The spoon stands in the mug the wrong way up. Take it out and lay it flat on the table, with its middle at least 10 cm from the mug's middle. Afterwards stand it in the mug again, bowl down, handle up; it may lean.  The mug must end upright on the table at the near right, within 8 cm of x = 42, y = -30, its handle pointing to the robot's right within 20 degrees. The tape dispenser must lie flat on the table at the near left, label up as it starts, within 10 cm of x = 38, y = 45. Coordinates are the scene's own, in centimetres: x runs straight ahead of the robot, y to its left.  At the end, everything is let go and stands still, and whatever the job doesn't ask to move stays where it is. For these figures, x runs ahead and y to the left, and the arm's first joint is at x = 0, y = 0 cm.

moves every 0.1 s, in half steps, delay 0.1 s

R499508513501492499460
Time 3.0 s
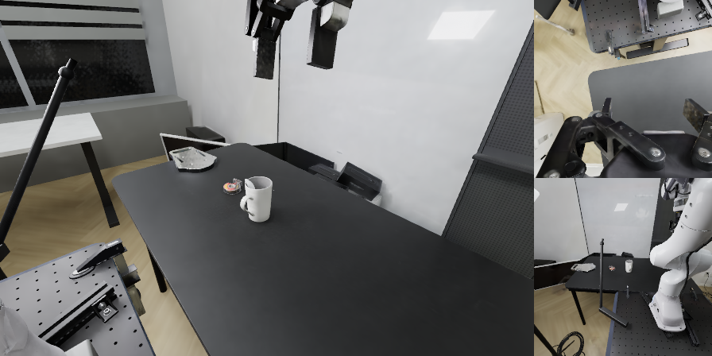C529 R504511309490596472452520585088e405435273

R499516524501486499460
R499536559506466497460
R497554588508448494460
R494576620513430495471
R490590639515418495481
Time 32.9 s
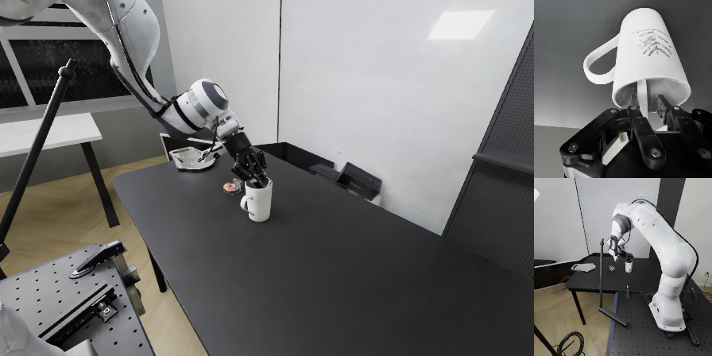C529 R499601416552578465556500583028e419478355

hold
hold
hold
hold
hold
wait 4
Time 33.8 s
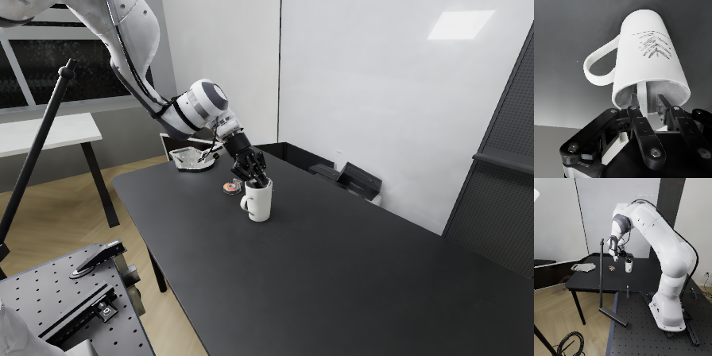C529 R499601416552578465555500583028e419478355

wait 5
R499488499
R497480500
R493460502
R489440503501500501500
R485426508506502511500
R485420510511504521500
R491434513520508538500
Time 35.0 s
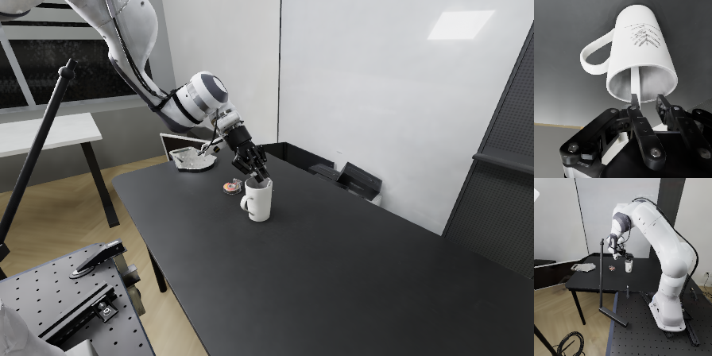C529 R499595419551579467555500584028e420475353

R498450514526510552500
R506472517533512561506
R511486524538512565506
R509496528539510558500
R504502531537508554500
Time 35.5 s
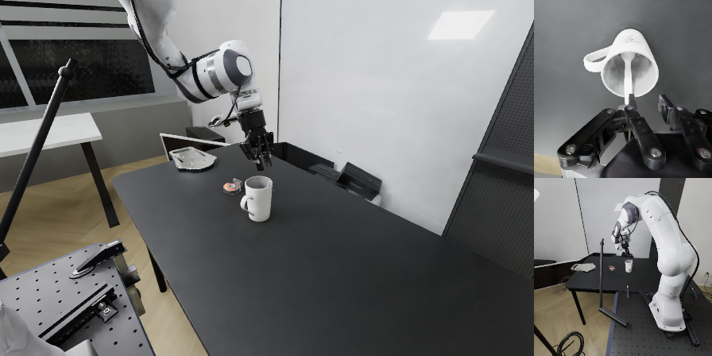C529 R500589423520596479560505580034e432467347

R497504527528506540500
R491504524522504529500
R488502519513502515500
R485500513507500507500
R486500509
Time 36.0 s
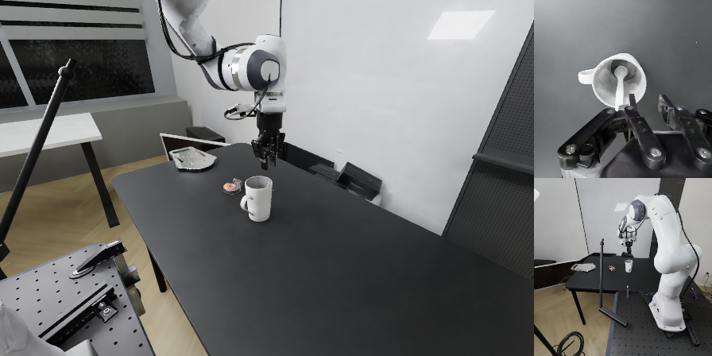C529 R502590426497600493562507578034e443467344

R489500506
R493500504
R497500503
hold
hold
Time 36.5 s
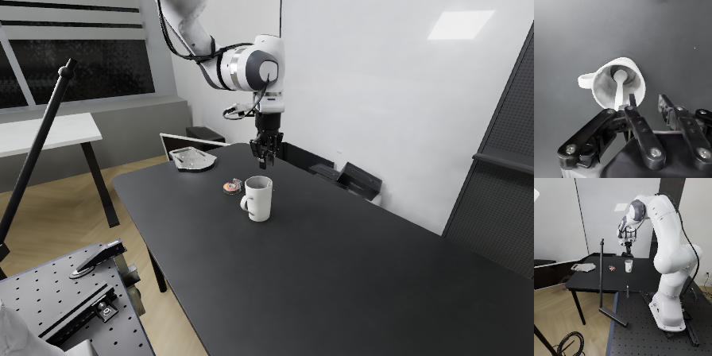C529 R501590427496600494561507579034e443467344

hold
R498498496
R497498494
R496498496
R496498496
R496498496
R498498496
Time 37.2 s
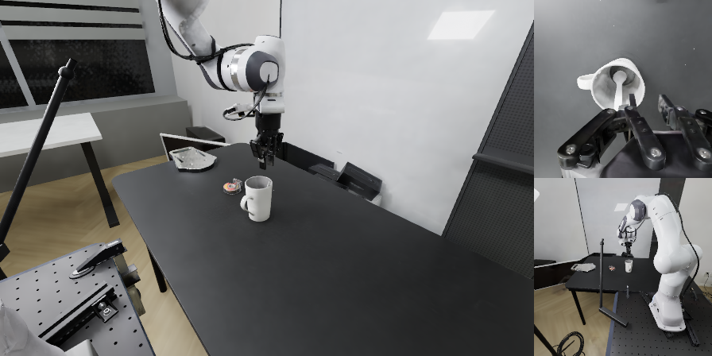C529 R501590427496600495561507579034e444467343

R500498497
hold
hold
hold
hold
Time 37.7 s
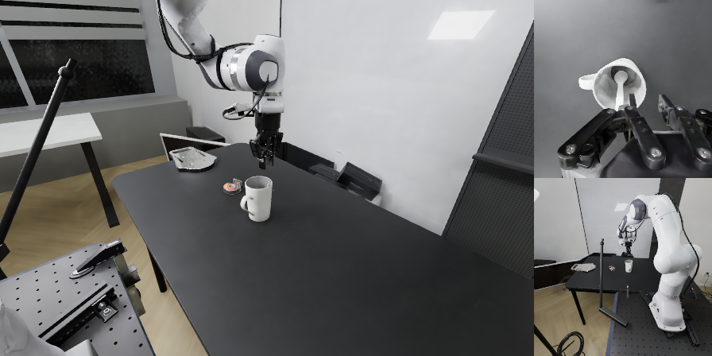C529 R500590427496600495562507579034e444466343

R501510501
R501520501
R503544503
R504566504
R507582504
R509590505
R507574507
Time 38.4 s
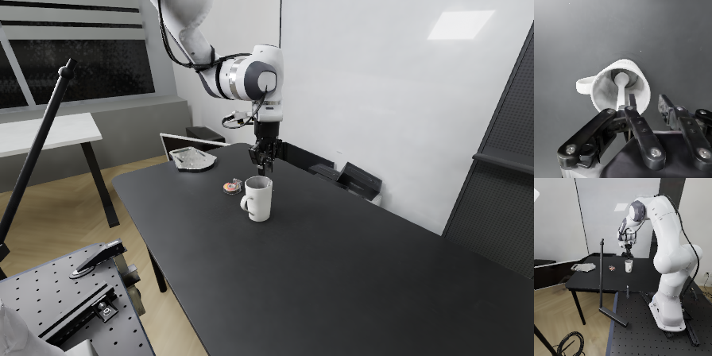C529 R500597426497600494561506579034e444468345

R507556510
R507532512
R508518515
R508510515
R508508515
